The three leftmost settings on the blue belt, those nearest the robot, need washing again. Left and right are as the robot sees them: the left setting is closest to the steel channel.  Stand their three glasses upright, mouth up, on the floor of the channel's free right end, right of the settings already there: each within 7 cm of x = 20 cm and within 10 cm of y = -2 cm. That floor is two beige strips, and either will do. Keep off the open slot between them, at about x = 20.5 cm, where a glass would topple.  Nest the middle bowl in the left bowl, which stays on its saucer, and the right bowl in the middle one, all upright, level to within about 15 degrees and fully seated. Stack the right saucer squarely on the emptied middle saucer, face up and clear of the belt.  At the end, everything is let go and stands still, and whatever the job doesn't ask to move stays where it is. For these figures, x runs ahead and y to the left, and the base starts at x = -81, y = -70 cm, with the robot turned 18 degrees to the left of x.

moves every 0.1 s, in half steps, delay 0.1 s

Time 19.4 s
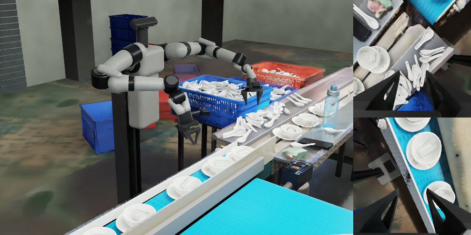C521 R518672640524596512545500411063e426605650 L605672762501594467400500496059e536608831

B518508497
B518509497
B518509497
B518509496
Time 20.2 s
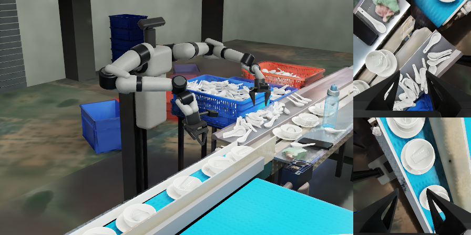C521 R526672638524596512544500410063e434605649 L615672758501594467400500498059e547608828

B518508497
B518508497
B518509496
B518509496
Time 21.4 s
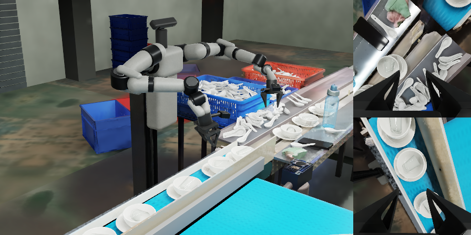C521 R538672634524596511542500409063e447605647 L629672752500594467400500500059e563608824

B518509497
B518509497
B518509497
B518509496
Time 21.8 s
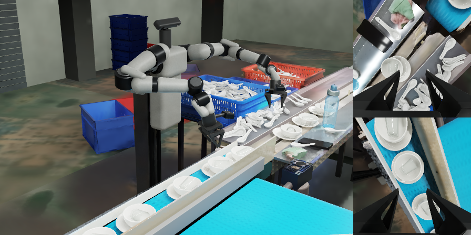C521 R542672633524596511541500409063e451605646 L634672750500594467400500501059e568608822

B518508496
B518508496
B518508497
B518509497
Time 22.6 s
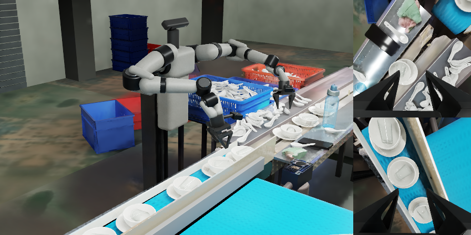C521 R550672630524596511540500408063e458605645 L643672746500594467400500502059e578608819

B518509497
B517508497
B517508497
B517508497
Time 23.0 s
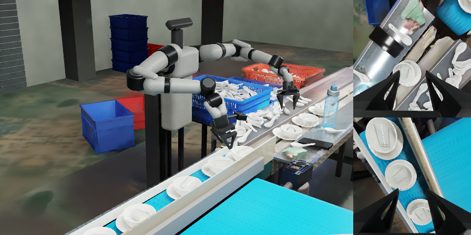C521 R554672629524596511539500408063e462605644 L648672744499594467400500503059e584608818

B513507497
B509505498
B505503499
hold
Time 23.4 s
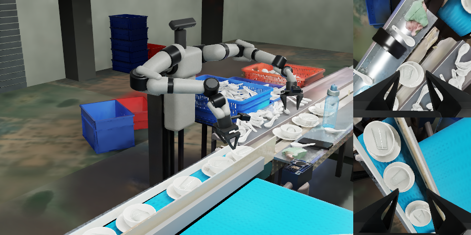C521 R557672628524596511539500408063e466605644 L651672743499594467400500503059e588608816

hold
hold
R510502520495502506500
R520502543493502513500
R535500566491500514500
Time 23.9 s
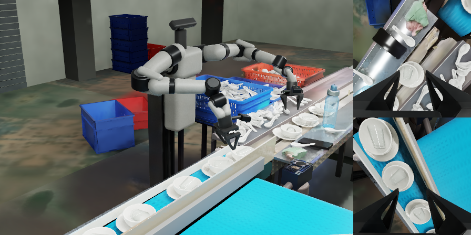C521 R557674630519598507536499407063e470607643 L652672743499594467400500504059e588608816

R544494570491498514500
R546492566490498513500
R545492562491500515500
R541494560489502516500
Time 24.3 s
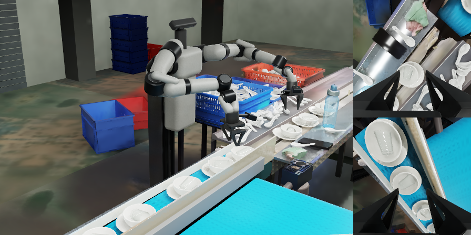C521 R563675643507600500536497407063e485608643 L652672743499594467400500504059e588608816

R542494561489502516500
R544492557485500514500
R545492552485500514500
R540504555488498514500
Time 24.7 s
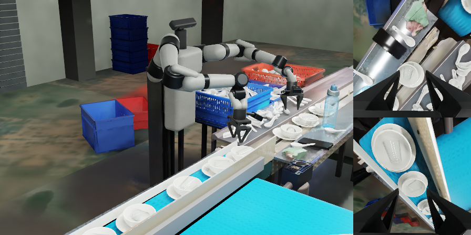C521 R570676655494600493534496406063e503603647 L652672743499594467400500504059e588608816

R537512555488498514500
R525506536493498508500
R522508531495498506500
R515512526494502509500e551468537
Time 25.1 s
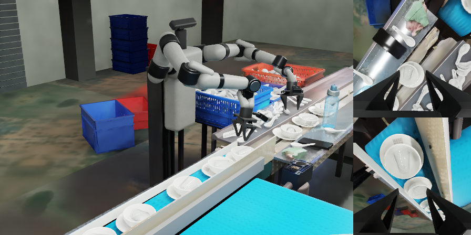C521 R575678663487599489535494407063e516601653 L652672743499594467400500503059e588608816

R516518531493500510500e555464546
R522502526
R522498519497498500500
R511508514497500502500e528480529
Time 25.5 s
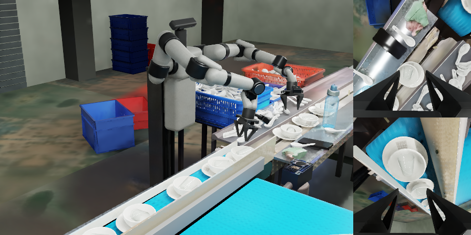C521 R577681668481597486536493407063e524597660 L652672743499594467400500503059e588608816

R507512510495500504500e529474531
R513504517
R516500518500500500500
R508506514500502503500e523484527
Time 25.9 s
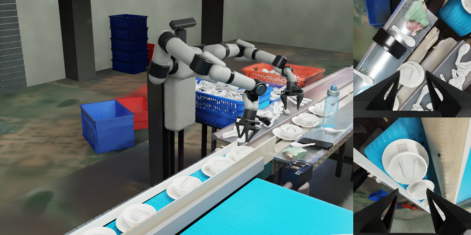C521 R578683669479596484535492407063e528594664 L652672743499594467400500503059e588608816

R506508511498500504500e526480533
R509502511
R510496510
R502498503e504492509
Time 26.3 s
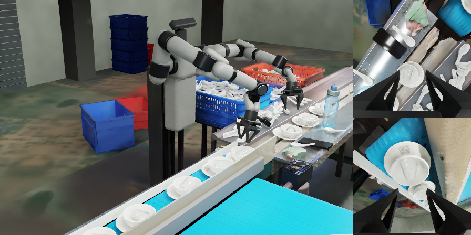C521 R579685671477596483536491407063e531592668 L652672743499594467400500503059e588608816

hold
hold
R502498503
hold
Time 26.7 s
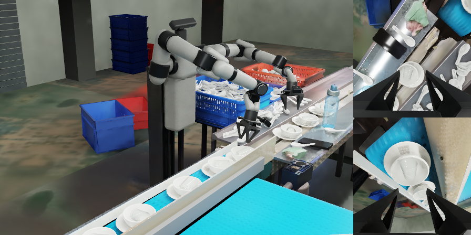C521 R579685670477596482535491407063e532593669 L652672743499594467400500503059e588608816

R502520506503492508500
R504542509508486517500
R500562513508486517500
R499568516507488512500e532526538
R497560510503494508500e524518535
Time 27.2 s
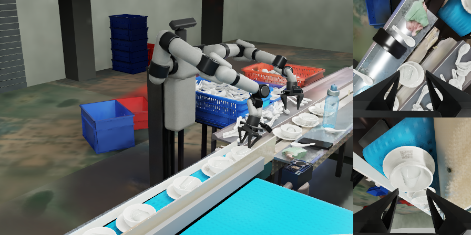C521 R580693671471594484543498410063e536597671 L652672743499594467400500503059e588608816

R504544505
R504530505
R499526498
R501514494497498500495
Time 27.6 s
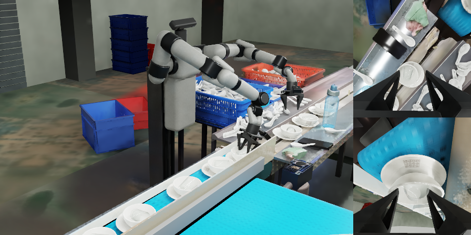C521 R579702673469594486543501410063e539602676 L652672743499594467400500503059e588608816

R502504496499498498495e503494508
R500500497500498500495e503492508
R502496496497498500495
R505494496497498500495
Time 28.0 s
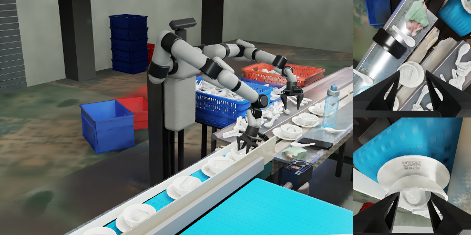C521 R579704672469594486544501410055e539602676 L652672743499594467400500503059e588608816

R502496499499500498495
R502498499500500500495
R500498497500500500495
R499498498500500500495
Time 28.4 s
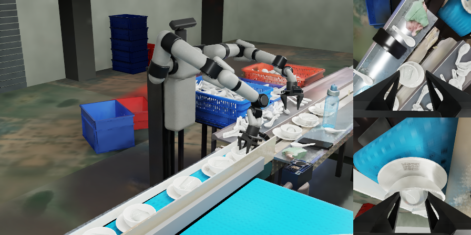C521 R580703673470594485545500410048e539602677 L652672743499594467400500503059e588608816

R499498498500500500495
R499498498500500500495
R500498500500500500495
R500498500500500500495
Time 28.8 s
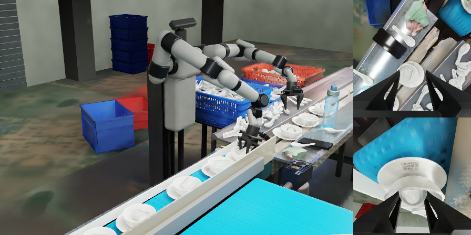C521 R580703673470594485545500410046e539602677 L652672743499594467400500503059e588608816

R500488500500500500509
R499478498
R500462500
R499452498
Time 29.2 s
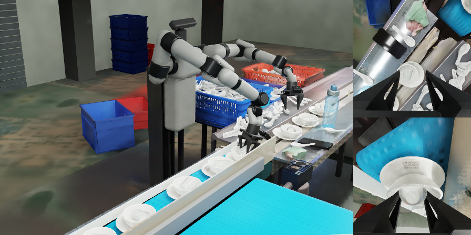C521 R580701673470594485545500411046e539599677 L652672743499594467400500503059e588608816

R500436500
R498426501e491434512
R499450498e495452514
R502480496
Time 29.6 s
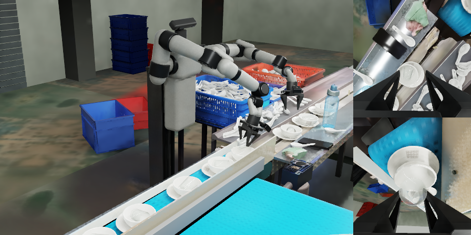C521 R580688672470594484544499410046e538591677 L652672743499594467400500503059e588608816

R499502506
R499502506
R499502506
R499502506
R498502504
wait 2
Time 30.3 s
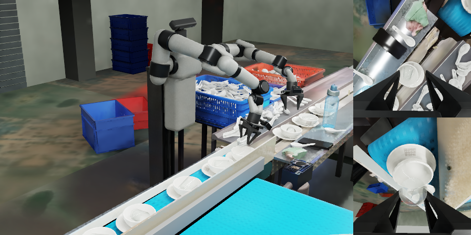C521 R580688672470594485545500410046e537589677 L652672743499594467400500503059e588608816

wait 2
R511498521506494488500
R524498542512490476500
R531494550514488469500
R532492541516488468500
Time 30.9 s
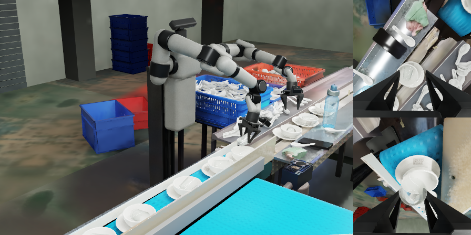C521 R583689680480597490550502413046e535588674 L652672743499594467400500503059e588608816

R532490541516488468500
R534490542517490467500
R534490544518490468500
R532492546518488468500
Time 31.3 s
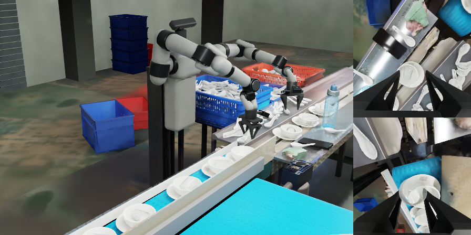C521 R589688692505600506559502419046e529587668 L652672743499594467400500503059e588608816

R532496546520488470500
R531498547521488471500
R534500547521488471500
R532500551524488472500e482536473
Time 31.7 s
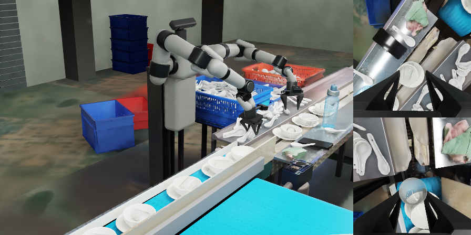C521 R596688703524595522567500425046e525590663 L652672743499594467400500503059e588608816

R530502552525488473500e485544474
R527506552526490475500
R526508553526488475500
R528504557527488477500
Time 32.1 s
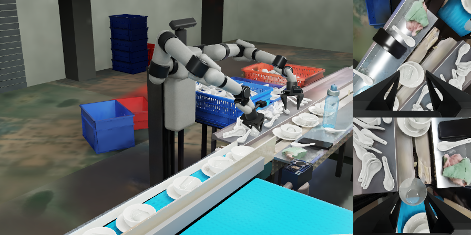C521 R603688715539582541573500432046e523598660 L652672743499594467400500503059e588608816

R529508554527488477500
R532510548527488477500
R528522547527488479500
R526532551527490482500
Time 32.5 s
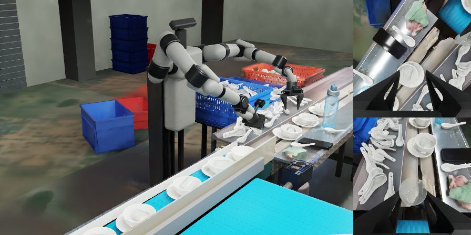C521 R608690725546565560579500439046e523609660 L652672743499594467400500503059e588608816

R520550535519494488500
R513556523512496493500
R509538511505498496500
R506528505
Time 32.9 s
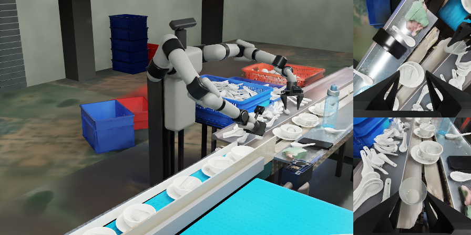C521 R610700730547557568581501442046e525621662 L652672743499594467400500503059e588608816

R507526502e499530508
R504530499e496532508
R499530498
R501522494
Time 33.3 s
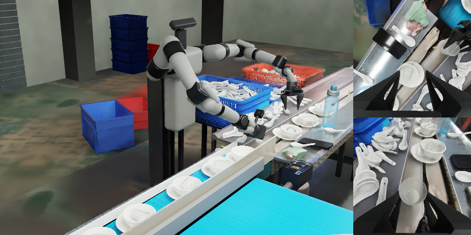C521 R611704731548555568582500442046e525626664 L652672743499594467400500503059e588608816

R503514498
R504512499
R504514499
R505514496
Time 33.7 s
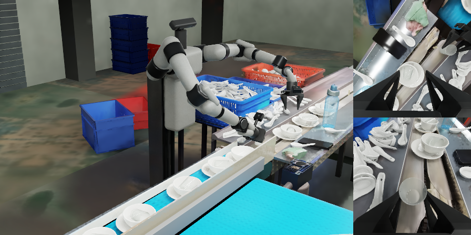C521 R610708731548556568582500442046e525628665 L652672743499594467400500503059e588608816

R505512496
R506506498
R504500499
R506498498
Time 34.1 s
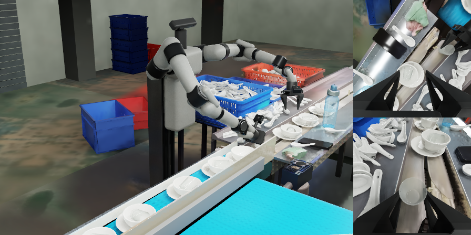C521 R610710731548556568582500442046e525630666 L652672743499594467400500503059e588608816

R505498496
R505498496
R505498496
R503498498
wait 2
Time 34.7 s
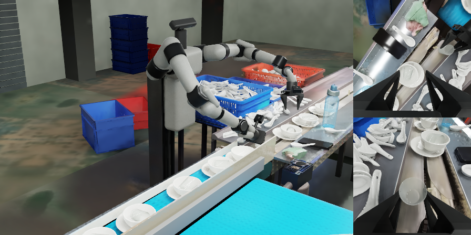C521 R611710731548556568582500442046e525630666 L652672743499594467400500503059e588608816

hold
R502498499502500499514
R502498499502500499513
R499500498500500500508
R496502501
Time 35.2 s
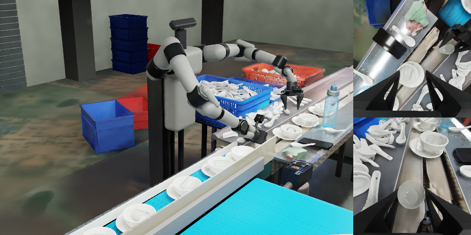C521 R611709731548555568581500442058e525629665 L652672743499594467400500503059e588608816

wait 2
R494484492
R488468484
R481436469
R476420453
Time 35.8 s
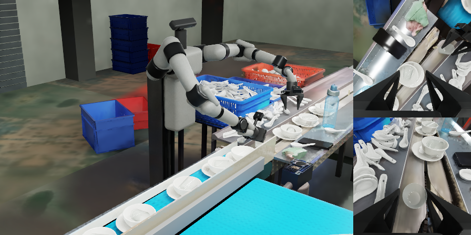C521 R609703731547554570582501443058e523624662 L652672743499594467400500503059e588608816

R469414440496496501500
R465416431494490502500
R460444432490478507495
R461468436489470509495
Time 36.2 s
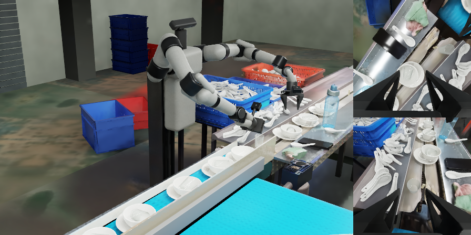C521 R602688719540557571587501450057e517612655 L652672743499594467400500503059e588608816

R462484444489466509495e480466487
R465490444488466507495e486476491
R469490440488466507495
R468490442488466507495
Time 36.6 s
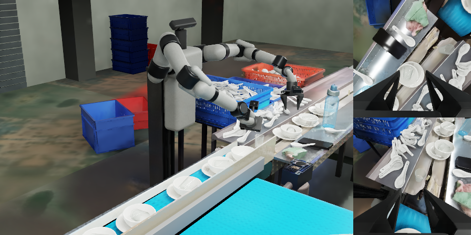C521 R593687710517564575597504475048e514604653 L652672743499594467400500503059e588608816

R469488443486466505495
R470486445485464504495
R469488443485464504495
R470488445487464503495
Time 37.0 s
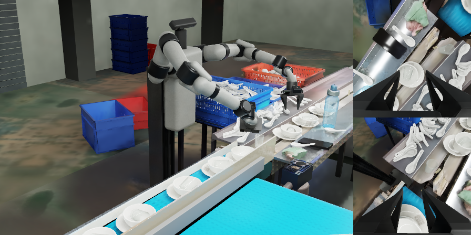C521 R586685700495571570600507500041e514601653 L652672743499594467400500503059e588608816

R467490447487464503495
R467490447484464502495
R468490449484464502495
R471490449486464501495e499496498
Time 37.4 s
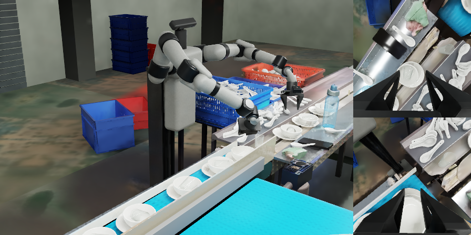C521 R578685689477577559596510525033e514599653 L652672743499594467400500503059e588608816

R470492448486464498495e499498498
R468496449486464498495
R461504442484466502495
R463500445484466499500
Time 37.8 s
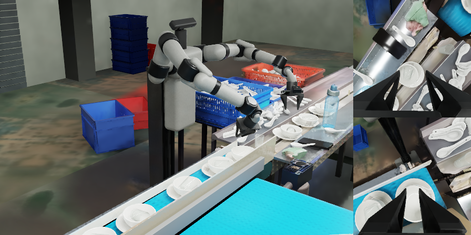C521 R572684679464583543587513548026e515598654 L652672743499594467400500503059e588608816

R466496446485464497500
R466496446485464497500
R464498440485466497500
R462498441485466497500e503474508
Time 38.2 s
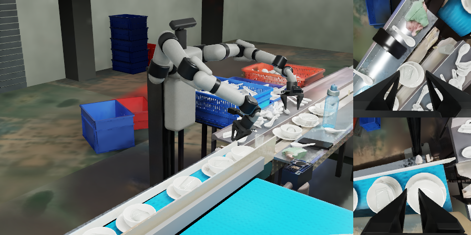C521 R565685670458587524572516568025e514596654 L652672743499594467400500503059e588608816

R478498461489480499500e509474511
R490494470492482496500
R493492478494478492500
R484496472494480495500
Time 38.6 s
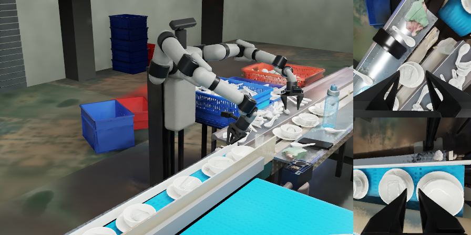C521 R560685661456589510560521577025e514593654 L652672743499594467400500504059e588608816

R491494485496488495500
R492496486498490497500
R490496487499488496500e498486504
R492496486499490496500e498486504
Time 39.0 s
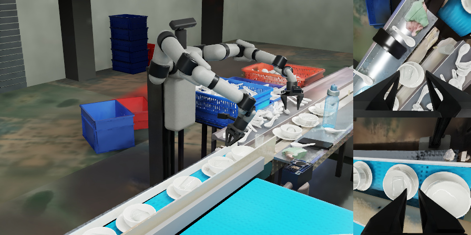C521 R558686658457590504554522581025e513592654 L652672743499594467400500504059e588608816

R495494486498492497500
R497494490498492497500
R494494489498490497500
R494494492499492496500
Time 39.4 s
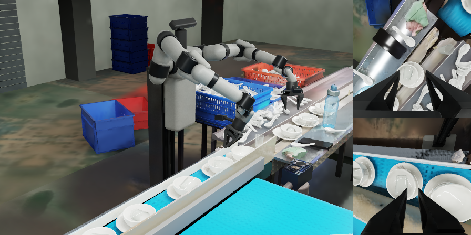C521 R556686655457590499549524584025e513591654 L652672743499594467400500504059e588608816

R498494497
R502494499
R504494502
R505494504
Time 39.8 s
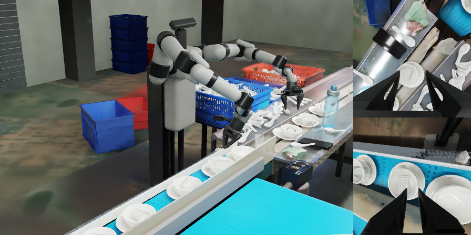C521 R555686654458591497547524585025e512590654 L652672743499594467400500504059e588608816

R502494503
R502494503
R502496503
hold
hold
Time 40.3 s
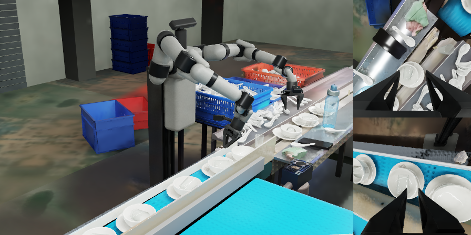C521 R555685654459591498547523585025e512591654 L652672743499594467400500504059e588608816

R500516500
R497536500500498500500
R496556501
R494566502501498502500
R498558504
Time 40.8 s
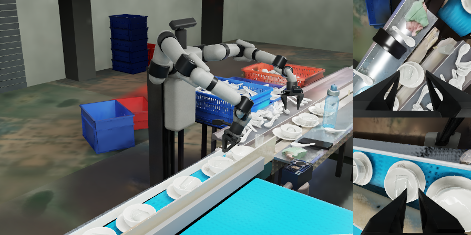C521 R554694654459591497545523586025e512595653 L652672743499594467400500504059e588608816

R501546504
R501532502
R501524502
R501514502498502501476
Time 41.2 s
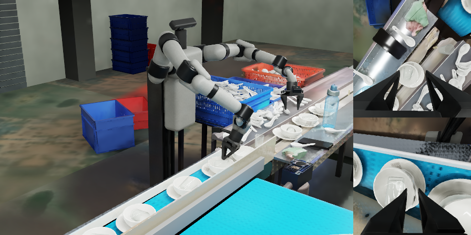C521 R554700654459591497545523587025e514600653 L652672743499594467400500504059e588608816

R502506499498502501476
R500502497498502501489
hold
hold
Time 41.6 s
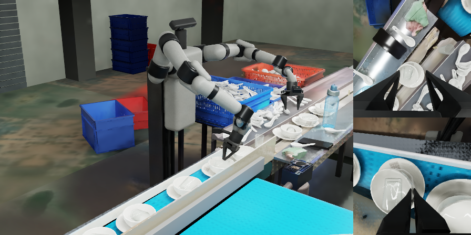C521 R554701654459591497545523586004e514601653 L652672743499594467400500504059e588608816

hold
R500492500
R499480498
R500462500
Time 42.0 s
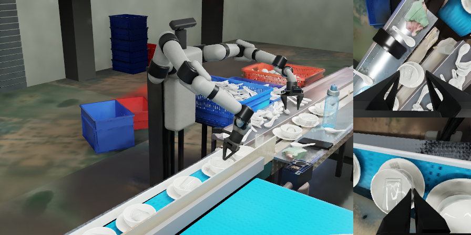C521 R555700655459591498546523586004e514600653 L652672743499594467400500504059e588608816

R500446497
R501428494
R498416491
R500442493
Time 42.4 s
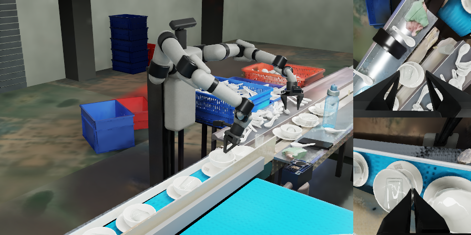C521 R555690656459591498546522586004e513594654 L652672743499594467400500504059e588608816

R500476493
R495496496
R493498498
R493498498
R493498498
